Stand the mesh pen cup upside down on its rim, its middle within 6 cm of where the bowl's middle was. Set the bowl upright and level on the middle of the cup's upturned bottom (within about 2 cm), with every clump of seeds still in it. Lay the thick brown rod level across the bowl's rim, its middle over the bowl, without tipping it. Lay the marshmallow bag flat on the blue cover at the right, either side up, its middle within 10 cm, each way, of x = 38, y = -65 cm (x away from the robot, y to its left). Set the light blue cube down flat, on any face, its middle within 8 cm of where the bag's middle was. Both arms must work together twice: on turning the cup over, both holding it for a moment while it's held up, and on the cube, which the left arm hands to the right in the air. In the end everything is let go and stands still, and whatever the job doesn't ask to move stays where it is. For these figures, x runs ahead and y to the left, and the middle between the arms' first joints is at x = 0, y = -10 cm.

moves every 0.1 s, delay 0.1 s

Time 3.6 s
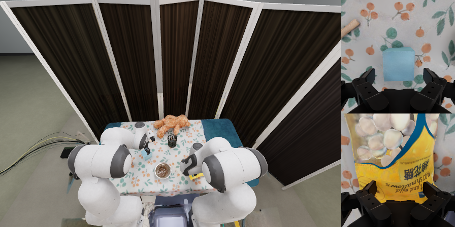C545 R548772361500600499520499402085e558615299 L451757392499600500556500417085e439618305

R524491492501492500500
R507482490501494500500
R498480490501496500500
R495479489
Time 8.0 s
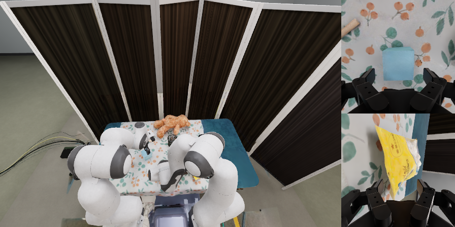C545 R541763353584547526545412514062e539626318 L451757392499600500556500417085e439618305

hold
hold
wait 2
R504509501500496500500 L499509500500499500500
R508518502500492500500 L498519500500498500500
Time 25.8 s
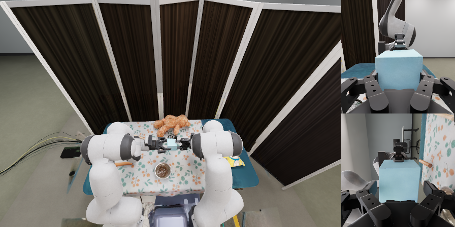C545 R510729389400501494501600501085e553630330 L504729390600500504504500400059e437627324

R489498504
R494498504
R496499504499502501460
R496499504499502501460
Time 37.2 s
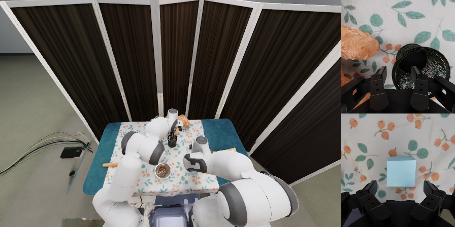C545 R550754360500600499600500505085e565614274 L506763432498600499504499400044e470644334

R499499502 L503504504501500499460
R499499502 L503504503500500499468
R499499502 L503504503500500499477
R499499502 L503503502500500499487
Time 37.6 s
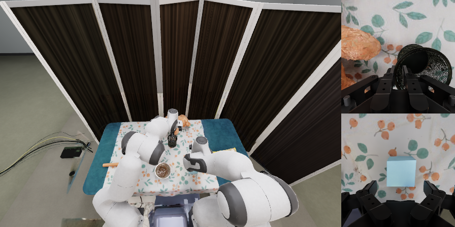C545 R550754360500600499600500505085e565614274 L507763432499600500504500400010e470644334

L502502502500500499495
L501502502500500500495
L501502502500500500495
L501502502
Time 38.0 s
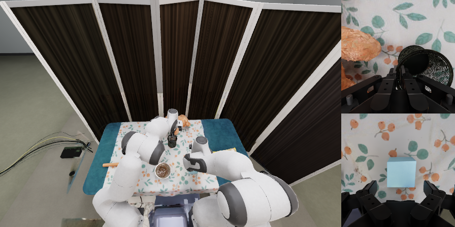C545 R549753361500600499600500505085e565614274 L507763433500600500504500400005e470644334

L501502502
L500502501
L500502500
R496498501500500504500 L499489501
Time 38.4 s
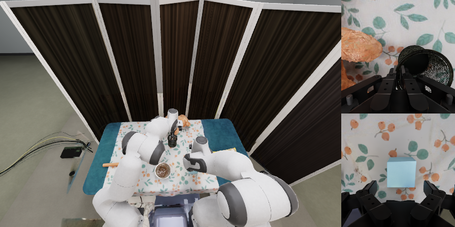C545 R549753361500600499600500505085e565614274 L508763433500600500504501400005e470645335

R492496503500500508500 L500475502
R487493505500500512500 L498460500
R483491506500499516500 L496447497499500500495
R482490506500498517500 L493439492498500499495
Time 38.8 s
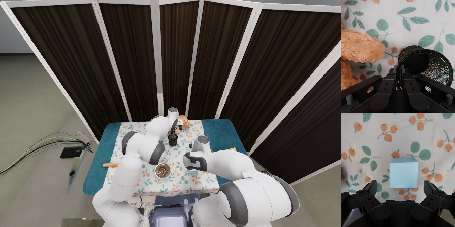C545 R548753362495600499600505503085e566614275 L509760435500600502504502400005e469644334

R478487507500498520500 L489445486498500491495
R475485507500497522500 L487454480498500484495
R472483507499497525500 L482466473498500477495
R470481506499496526500 L479475466499500474495
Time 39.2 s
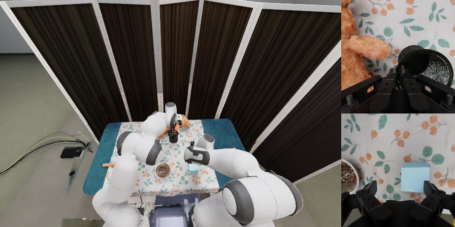C545 R543750365478598500598522501085e570614276 L509748436511599501504501400005e465639331

R469480506499496527500 L478478462500501473495
R468479507499496528500 L479479458500501473495
R467479507500496528500 L481478456501501474495
R467479508500496528500 L482477456501501474495
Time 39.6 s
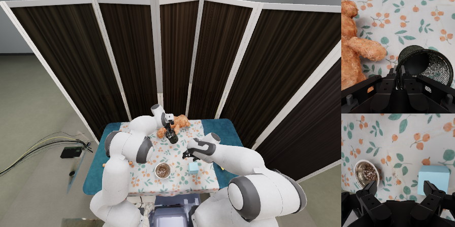C545 R536746368456590499590544501085e575615278 L504745431539592501505499400005e455632328

R467480509500496528500 L483476457502501474495
R468480510500496528500 L484476457502501474495
R469481511501496527500 L485476456501502473495
R469481512501496527500 L486475455500503473495
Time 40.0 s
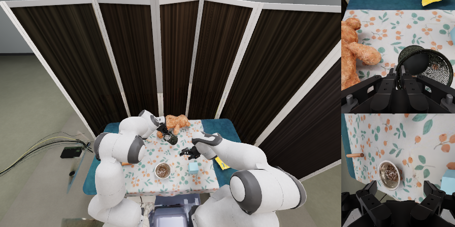C545 R528741370435576498576565500085e577615282 L500742425562578505507501400005e447628325

R469481512502497527500 L486475456500503472495
R469481512502497527500 L487474457500503472495
R469483513503497527500 L488474457501502471495
R470484513503497527500 L489474457501502471495
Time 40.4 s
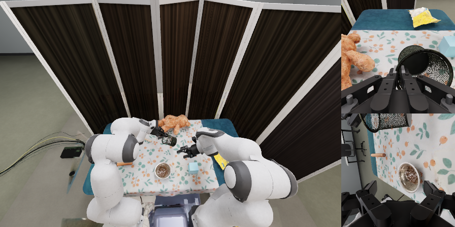C545 R519735372416555496555584499085e572615291 L495739417584555505506500400005e440626323

R470486513503498527500 L490474458501502471495
R470487513504498526500 L490474459500503471495
R470489513504499525500 L490476461500503471495
R472491512504499523500 L490479464500502473495
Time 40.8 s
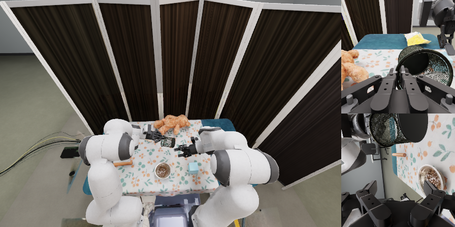C545 R511732373406535496535594497085e564616301 L491735410594533506506500400005e436627324

R478493511505499519500 L493483470500502479495
R481493510505499517500 L496485474500502483495
R483492510505500515500 L499485477500502486495
R485490509505500514500 L500484479499503488495
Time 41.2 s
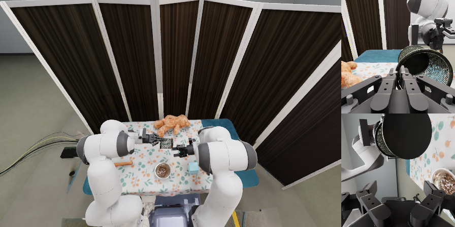C545 R504731374402518494518598496085e553620313 L488733404599513507507501400005e431629328

R488490509505501513500 L500485480499503489495
R489489508505501513500 L500485481499502490495
R490488508505501513500 L499485481499502491495
R492488508506501511500 L500486482499502492495
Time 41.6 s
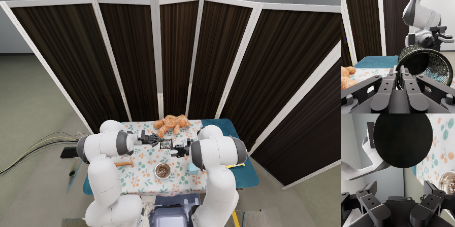C545 R501731375401511494511599495085e549623317 L488732403600506506506501400005e430631329

R494489508506501510500 L501487483499502494495
R494489508506501509500 L502487484499502495495
R496488507506502508500 L502487484499503496495
R497488507506502507500 L502487484499503496495
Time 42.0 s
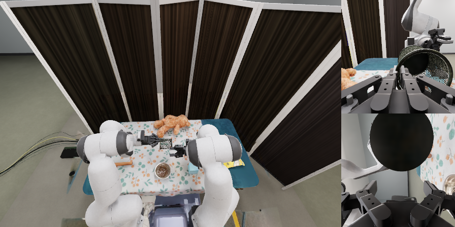C545 R499731375400506494506600496085e546625321 L487732403600504507507501400005e429631330

R498488506505502506500 L502487484499503496495
R499487506505502506500 L501490485499502497495
R499487506505502506500 L500492488
R498487506505502506500 L500494492
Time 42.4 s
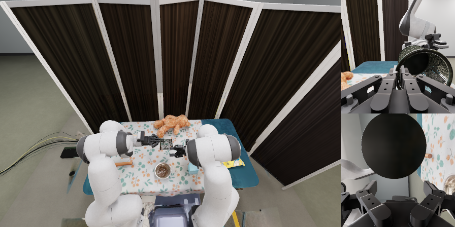C545 R499731375400505494505600496085e546625321 L488730400600500505505500400005e429631330

R499490505505501505500 L499495495
R499494503503500503500 L499497497
R500498501 L499499498
hold
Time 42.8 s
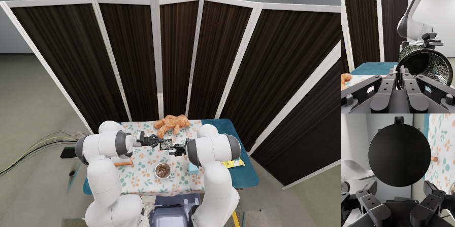C545 R499728377400500495500600500085e546626322 L488728399600499505505501400005e429630328

L500502500
L500503501
L500502502
L500502502
